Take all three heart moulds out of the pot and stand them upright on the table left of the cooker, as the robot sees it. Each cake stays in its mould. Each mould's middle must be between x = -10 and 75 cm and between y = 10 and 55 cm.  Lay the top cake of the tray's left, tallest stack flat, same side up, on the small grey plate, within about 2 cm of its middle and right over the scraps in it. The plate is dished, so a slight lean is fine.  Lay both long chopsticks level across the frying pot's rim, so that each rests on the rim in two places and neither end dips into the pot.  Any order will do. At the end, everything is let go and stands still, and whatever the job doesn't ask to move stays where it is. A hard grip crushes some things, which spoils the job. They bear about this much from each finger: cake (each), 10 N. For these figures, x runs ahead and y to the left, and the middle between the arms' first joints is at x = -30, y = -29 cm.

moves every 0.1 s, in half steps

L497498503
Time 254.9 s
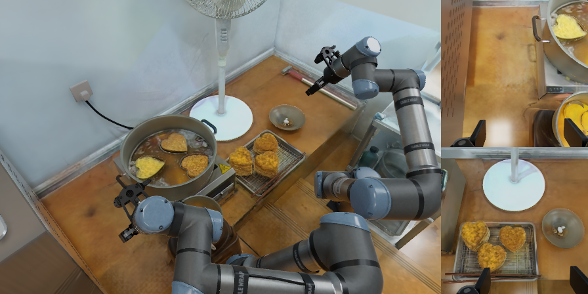C550 R598712505468587537572497569087 L442716357468588535574500567087

L488494511501498496500
L472490524501496490500
L454484543500494484500
L436484564499490479500
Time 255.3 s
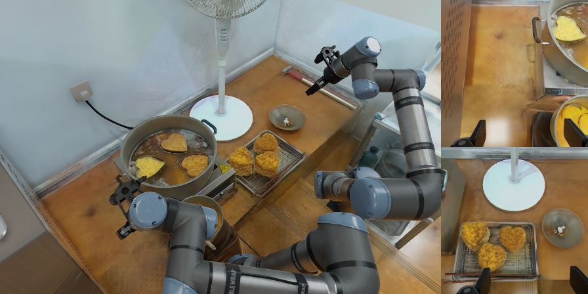C550 R598712505468587537572497569087 L439715360471589535573497568087

L417488590497488472500
L402498621496484468500
L389514655493482465500
L385538691488480464500
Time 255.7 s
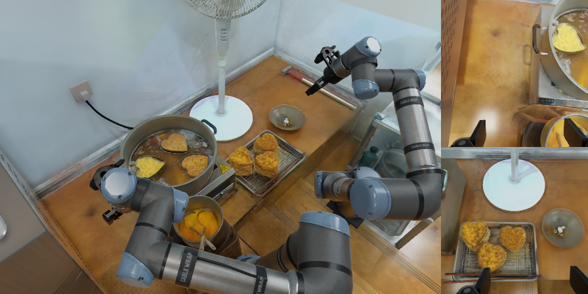C550 R598712505468587537572497569087 L428715373481593532568489573087

L390564726484478466500
L419558685486484473500
L431582711484482476500
L448608735481482476500
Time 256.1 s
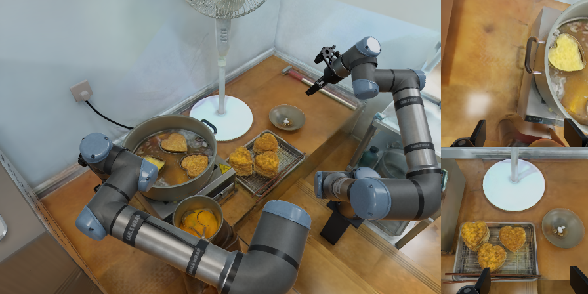C550 R598712505468587537572497569087 L417722397491596525560485579087

L463592691483486483500
L479620719482484485500
L501644740479484485500
L506620693483486489500
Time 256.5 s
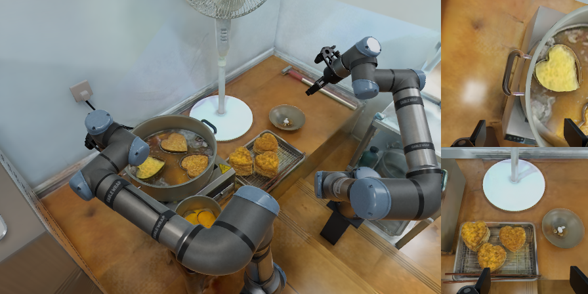C550 R598712505468587537572497569087 L413736423497599517553487584087

L525644714481486492500
L547662719480484493500
L543632674484488494500
L559646679483488496500
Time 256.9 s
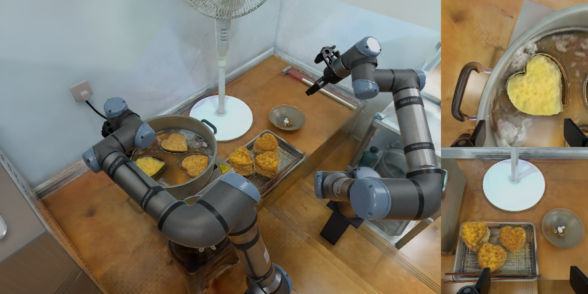C550 R598712505468587537572497569087 L416751445500600510549492587087

L569650670483488499500
L577652663483488499500
L576640644484490500500
L563610609489492501500
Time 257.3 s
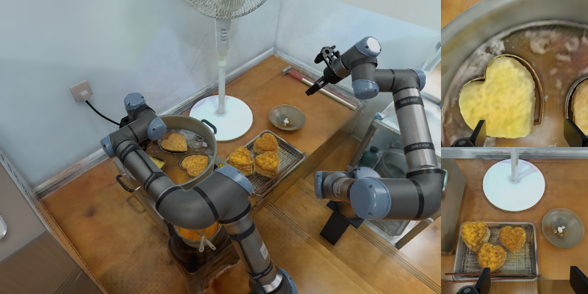C550 R598712505468587537572497569087 L425770467500600502544498590087

L545574571492496501500
L528544541
L513522522
L508510509
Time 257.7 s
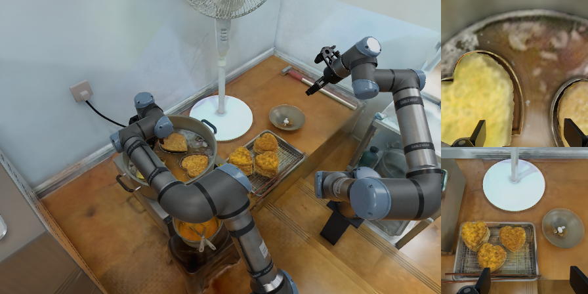C550 R598712505468587537572497569087 L429777473500600499543501590087

L503506505
L503504503
hold
hold
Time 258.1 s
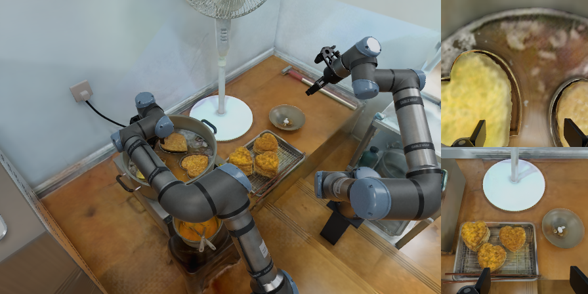C550 R598712505468587537572497569087 L430777474500600499543501590087

hold
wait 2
L495504503502498501460
L492510506502496501460
L492512506502496501460
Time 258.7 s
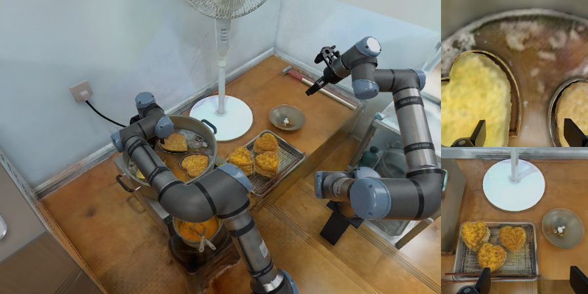C550 R598712505468587537572497569087 L429778474500600499542501591080

L493510505
L495508503500498500460
L496512502500498500460
L496516502500500500464
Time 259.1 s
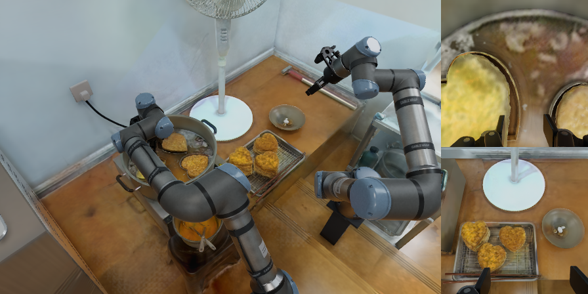C550 R598712505468587537572497569087 L429779475500600499541501591041

L497514500500500500464
L497518500500500500476
L498520499500500500489
L498520499
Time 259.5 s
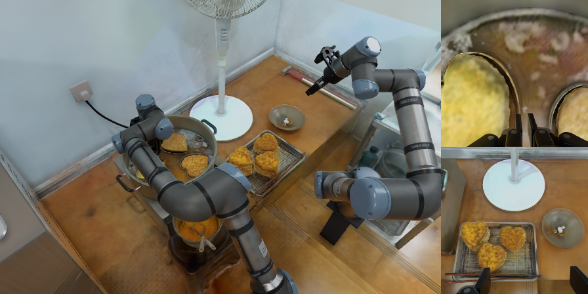C550 R598712505468587537572497569087 L429781475500600499541501591011

L498520499
L498520499
L498520499
L497518500
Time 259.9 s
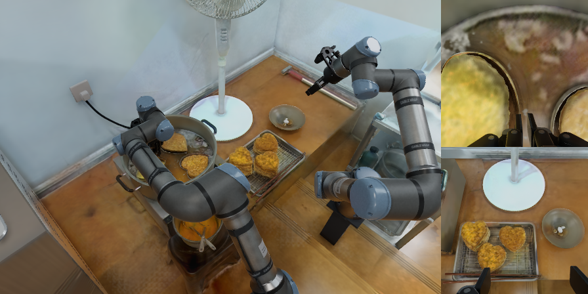C550 R598712505468587537572497569087 L429783475500600499541501591010

L497514500
L497510500
L498506499
L495504496
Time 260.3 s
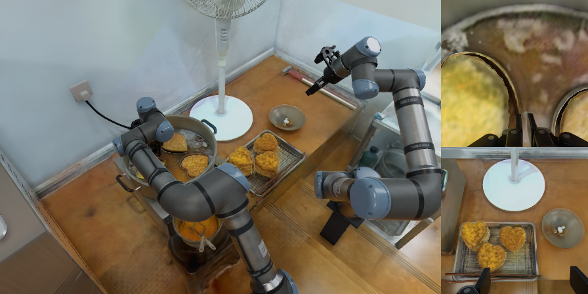C550 R598712505468587537572497569087 L429785475500600499541501591010

L495502493
L495500493
L497498495
L497496497
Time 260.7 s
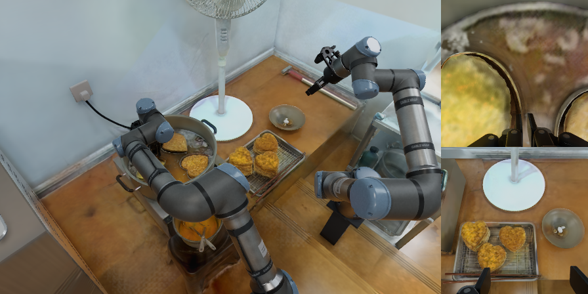C550 R598712505468587537572497569087 L429785474500600499541501591010

L498494499
L498494499
L498498499
L500502500
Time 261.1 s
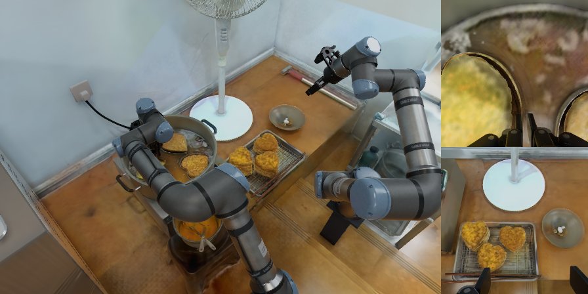C550 R598712505468587537572497569087 L428785474500600499541501591010

L500506500
L500508500
L500508500
L500508500
L502510501
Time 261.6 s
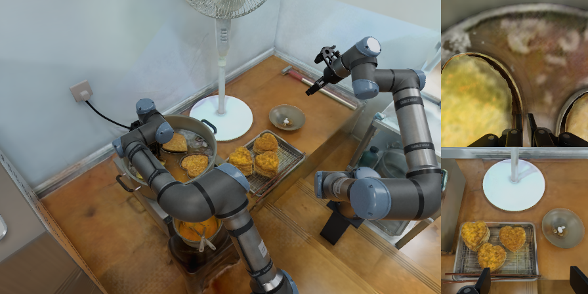C550 R598712505468587537572497569087 L428785474499600500541501591010

L502510501
L502512501
L502512501
L502514501
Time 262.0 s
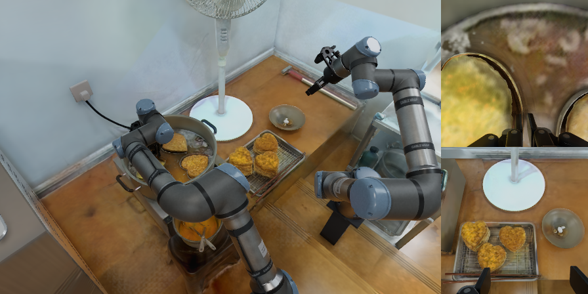C550 R598712505468587537572497569087 L428786474499600500541500591010

L502514501
L502512501
L502510501
L502508501
